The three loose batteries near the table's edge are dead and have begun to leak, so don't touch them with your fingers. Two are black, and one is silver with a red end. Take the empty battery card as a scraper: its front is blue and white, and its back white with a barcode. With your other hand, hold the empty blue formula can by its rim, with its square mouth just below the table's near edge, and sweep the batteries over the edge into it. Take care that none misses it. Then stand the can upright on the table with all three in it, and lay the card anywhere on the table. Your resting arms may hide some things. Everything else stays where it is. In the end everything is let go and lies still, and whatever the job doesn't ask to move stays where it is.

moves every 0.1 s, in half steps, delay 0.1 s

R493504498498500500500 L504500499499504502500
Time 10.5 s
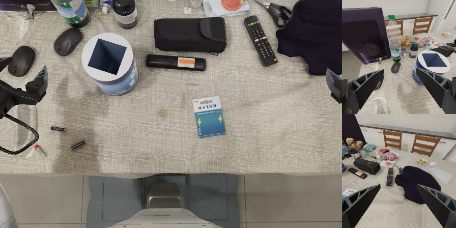C581 R605657308471557577593496537089e617592184 L420655304518557580597503475090e437646184

R488508495497502503500 L506502500499508502500
R474516486491504506500 L515504500497518505500
R462524481485506508500 L521508501494524508500
R451530477484506510492 L523508500492530510494
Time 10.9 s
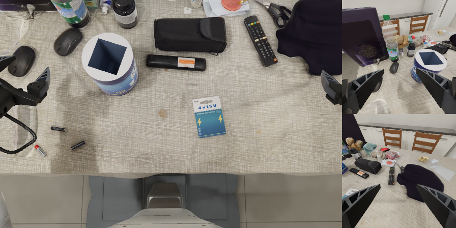C581 R601659306472560575594500535089e617592184 L422655304524559577594505467090e432645184

R444532475483506513492 L525506502493534512494
R441536472481506513491 L525506502493536512494
R442534473480506511495 L528506503493536512500
R442534473482506511493 L526506504493536512495
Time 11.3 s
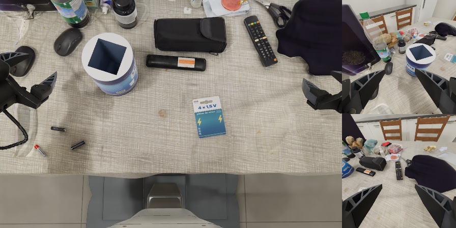C581 R591666301470567568595512529079e617592185 L428657304537565567583510445083e418641188

R440532474483506513495 L528506503493536512500
R439534472481506513493 L525506502493534512495
R442532473482506511495 L525504502493536512500
R442534473482506511493 L526504504493536512500e429450545
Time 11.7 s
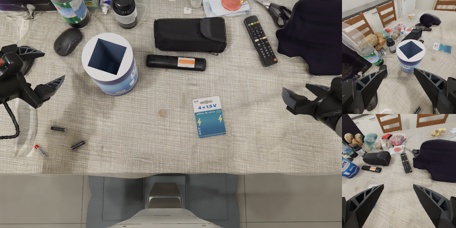C581 R581672296468572562595523522072e617593186 L434658304546571554567512427078e407637194

R442534473481506513495 L526504506493534512500e428442549
R442534473481506513493 L523508502493536514494
R442532473482506511495 L525506502493536512494
R442532473482506511493 L524502504493534512494
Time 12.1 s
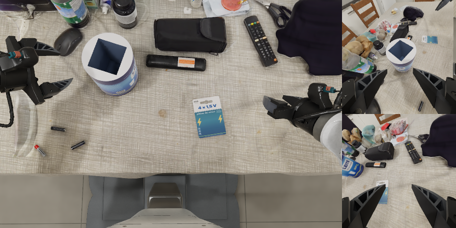C581 R569680290465577553593534512063e619593193 L441659304552578535542512410073e394626205

R444532473480506511495 L524500506493534512500e455438567
R450530475480506511493 L522500507495534512500e460436570
R457526478482504511495 L514504507496536516500
R469522483482506511494 L520500507495536514494
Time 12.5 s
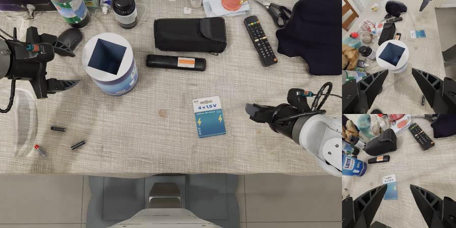C581 R558686285460581544590544501055e622592202 L446661303552584517516509402069e388617218

R476518486480506511500 L525498510495534512494
R479516489482506511500 L528496512494534510494e508480574
R481514490484506508500 L528498512494534510500e507468575
R481516488482506509500 L519496512497530511500
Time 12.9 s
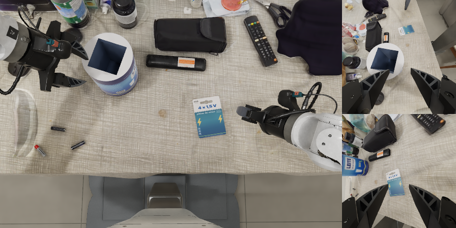C581 R552689282455582535586551490051e623588213 L451662303547588498490504401062e389615232

R479516491482506511500 L519496510498528509500
R483516490484504508500 L514496507497520505500
R487514489485504506500 L506496507499510504500e499470527
R489510490489504505500 L503496505
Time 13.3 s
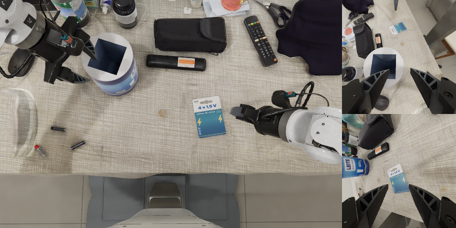C581 R548692280451583527581555480051e622583225 L455662303542590489473500404062e390609242

R495506497495502503500 L499498504
R495506497495500503500
R493506498495502503500 Le491472506
R493506496495502503500 Le490466509
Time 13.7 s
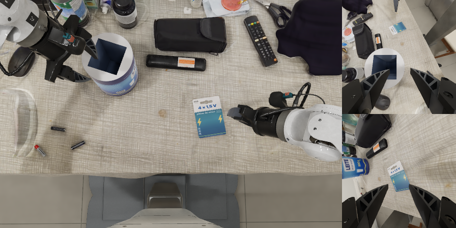C581 R546693279448582524579556475051e621582229 L456662304541590488472500404062e390607243

R493506496493502504500 L491498504
R495504497495502503500
R496504499495502503500
R498502499 Le494474508
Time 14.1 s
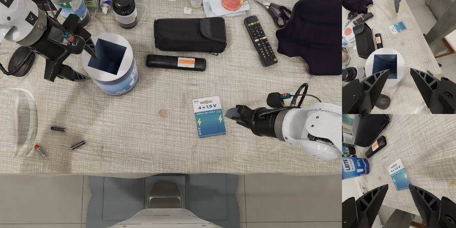C581 R545694278446582521577558471051e620582232 L455662304541591489472501404062e389603244

Le495474505
L495496503
hold
hold
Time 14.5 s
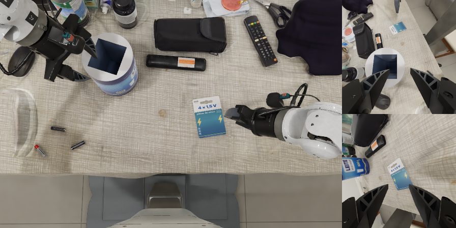C581 R544694278446582520576558470051e620581233 L455662304541591489472501404062e388601244

hold
hold
hold
hold
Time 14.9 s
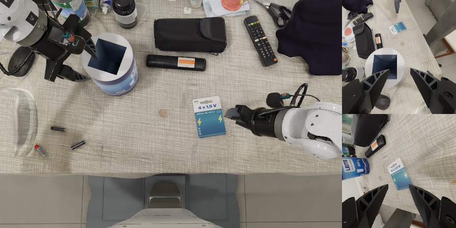C581 R544694278446582520576558470051e620581233 L455662304541591488472500404062e388600244

hold
R496504507 L501506498
R493506512 L503510497
R483512523 L506518492
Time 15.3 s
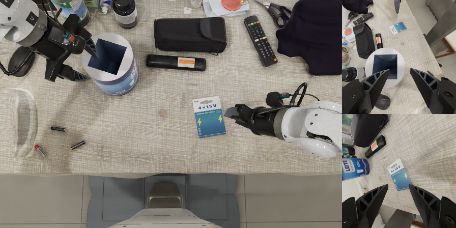C581 R544694279446582520576558470051e619581235 L455662304541591489472501404062e388600244

R475516533 L510524491e499492504
R467522541 L514528488e500490506
R462524547 L512522491
R464524546 L513522493
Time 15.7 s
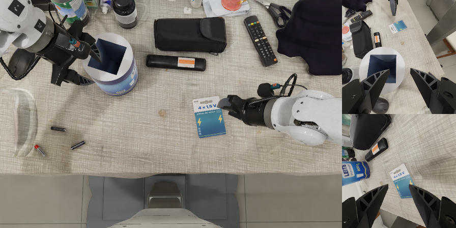C581 R539698287446582521576558470051e614582247 L457667303541591489473500404062e388600244

R468522543 L514524490
R474518535 L516528490
R476514529 L516526490
R481512523 L516526492e504500509
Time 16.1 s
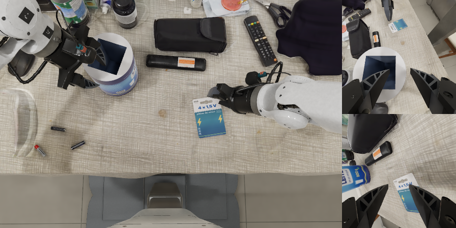C581 R533702295446582520576557470051e608585257 L459672303541591489473501404062e388601245

R483510521 L515528492e504498509
R485510520 L511522495
R484512518 L512518497
R484514518 L509514496
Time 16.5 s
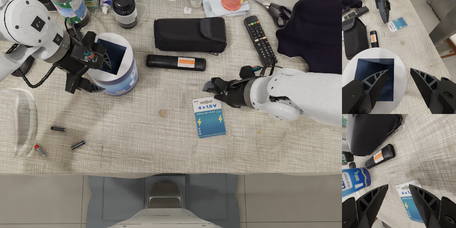C581 R530704299446582521576557470051e604587261 L461676302541591489472501404062e389601246

R484512517 L505512495
R485512516 L501508498498500500460
R487514514 L501504498498500500460
R492514508 L503502497500502500460
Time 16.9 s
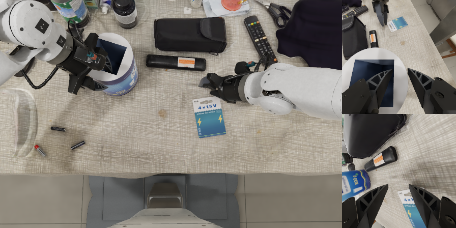C581 R528706302446582520576557470051e601589264 L462678301541591489472500404048e390602246

R493512504 L501502498500502500472
R496508501 L502502500500500500474
R496506501 L502502500500500500474
R498504500e506510492 L502496500500500500474e499488504
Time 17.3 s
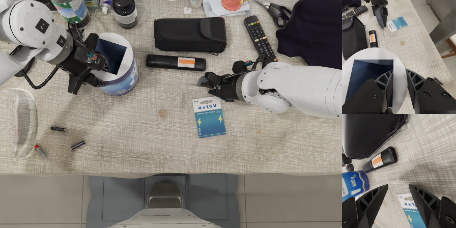C581 R527708304446582521576558470051e599590265 L462678301541591488472500404027e390602246

R498502499e508510492 L502490500e497484505
R501502498 L500482498
R501502496 L502478500
R501502496 L503476503
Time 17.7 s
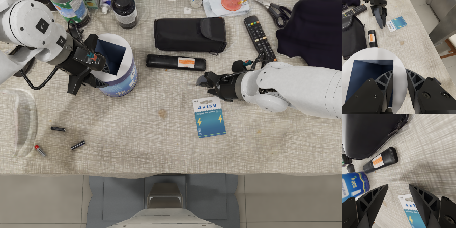C581 R526708304446582521576558470051e600592265 L461677301540591488472499404027e389600247

R501502496 L503476505
R501502498 L503476505
L506480507
L506480507
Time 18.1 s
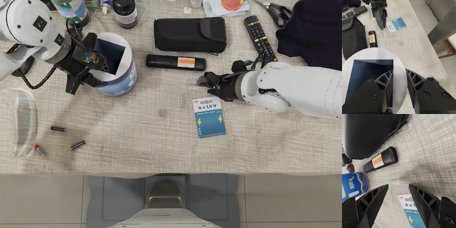C581 R526708304446582521576558470050e600592265 L461676300540591487472499404027e389599246

L505478505
L505476505
L504482507
L504486507
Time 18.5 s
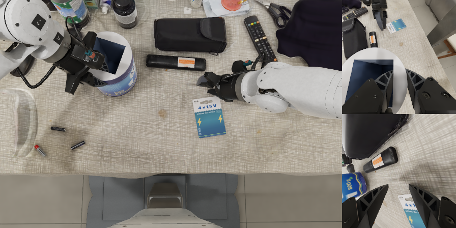C581 R526708304446582521576558470050e600592265 L461674300540591487472499404027e389599246

L503488505e499488504
L503488505e499488504
L501488506
L503492503
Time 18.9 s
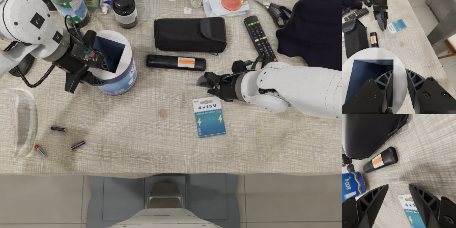C581 R527708304446582521576558470050e600592265 L462673301540591488472499404027e389598247

L502496501
L502496501
hold
hold
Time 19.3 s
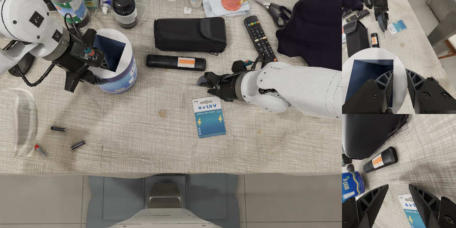C581 R527708304446582521576558470050e600592265 L462672301541591488472500404027e389597247

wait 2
R501504498
R501506498
R500506498
R501506498
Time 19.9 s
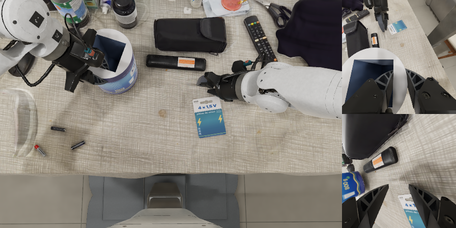C581 R526708304446581521576558470049e600592264 L462672301541591488472500404027e389597247

R501506498
R501506498
R501506498
R501506498
R501506498
R501506498
R503506497
R503506497
R501506498
R501506498
R503506497
R503504495 L495500495
R503504495 L491500490
R505504488 L480498476
R506502482 L473498466
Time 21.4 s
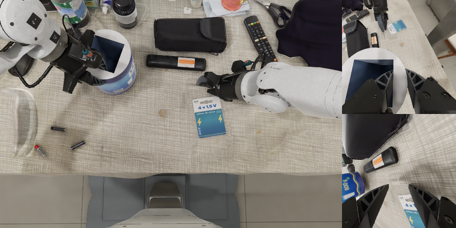C581 R526708304446581521576558471049e600592264 L461672300541591489472500404027e387596245

R508502473 L465500459498496500490
R507502469 L464500457
R509502469 L467498459
R509502469 L470498464500498500490
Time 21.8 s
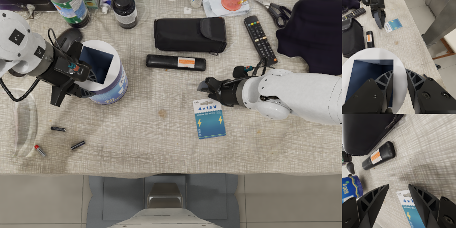C581 R527708300446581521576558471049e602591263 L454671292541591489473500404027e383594237

R509502469 L477500473
R507502469 L480500476500496500490
R507502469 L484500479
R507502469 L482500478500496500490
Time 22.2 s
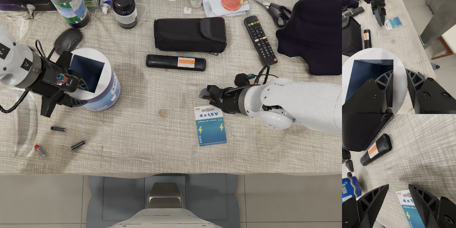C581 R528708294446581521576558471049e604591260 L450671287541591490475500403027e380591230

R509502469 L482500478
R509502469 L481500476
R509502469 L481500476498498500490
R507502469 L481500476
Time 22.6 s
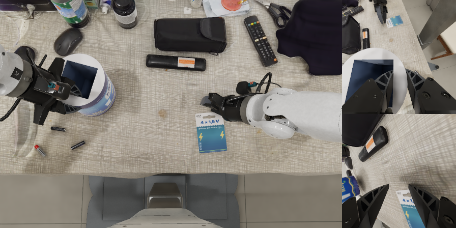C581 R529708289446581521576558471049e606591258 L447670283541591491477501403027e379588225

R506502482 L490502484
R506502484 L493502489500498500490
R506502482 L493502489
R505502480 L491502488
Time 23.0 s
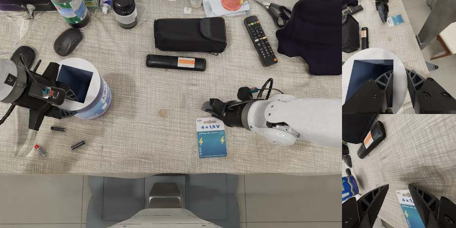C581 R530708285446581521576558471049e608591256 L444670280541591492478501402027e378586222

R505502486 L496502491
R505502488 L499502494
R505502488 L499502494
R505502488 L499502494
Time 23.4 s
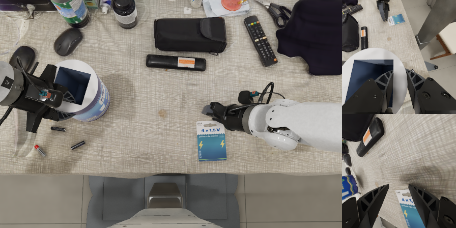C581 R530708283446581521576558471049e609590255 L444670279541591492479501402027e377586220

R505502488 L499504494498498500490
R503502489 L499504494
R504502491 L499502494
R504504493 L499502496
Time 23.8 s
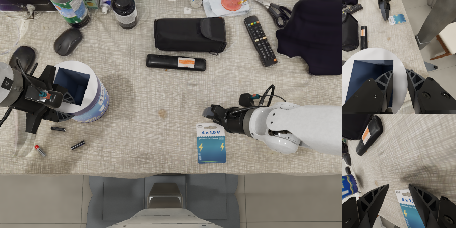C581 R531708281446581521576558471049e609590254 L443670279541591492479500402027e377586220

R503504495
R503502497
R503502497e504504493
R503502497
R503502497
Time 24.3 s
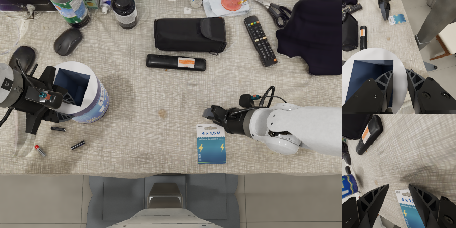C581 R531708281446581521576558471049e610591254 L443670279541591491479500402027e377585220

R501504498
R501502498
R501502498
R501502498
R501502498
R501502498
R501502498
R503502495 L496500493
R504502493 L491500488
R509502485 L482500469500498500490
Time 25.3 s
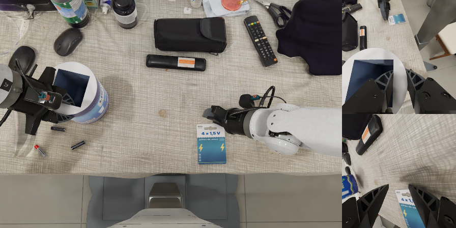C581 R531708280446581521576558471049e610591253 L443670278541591491479500402027e377585218

R512502481 L475500457500496500490
R514502476 L467500444498494500490
R516502473 L462500439500494500490
R516502473 L461500436500494500490
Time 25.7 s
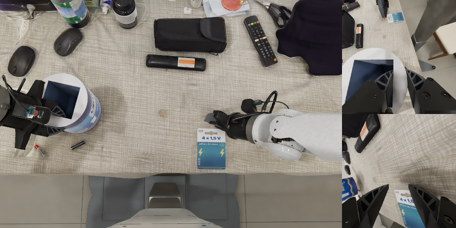C581 R533708277446581521576558471048e612590251 L437670269542591493482500402027e377579209

R516502473 L461502436498494500490
R516502473 L461502436498494500490
R516504473 L461500438500494500490
R516504473 L459500436500492502490
